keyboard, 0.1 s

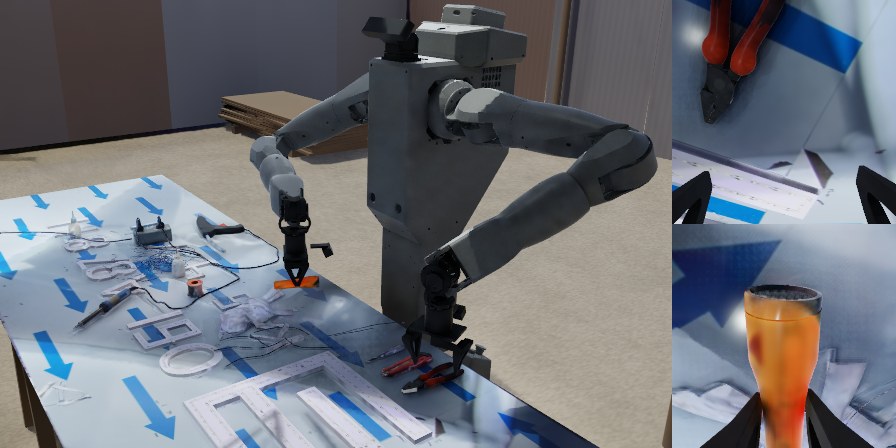R -112 804 1739, 1 100 0, 10 0 -99, 26. L 214 778 1258, 0 100 0, 85 0 -53, 89. Base. Head 0 54. Camera 877, 0 34 94, 100 0 0

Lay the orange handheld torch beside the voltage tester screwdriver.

R> d12 f4 s8 i1 q2 x26
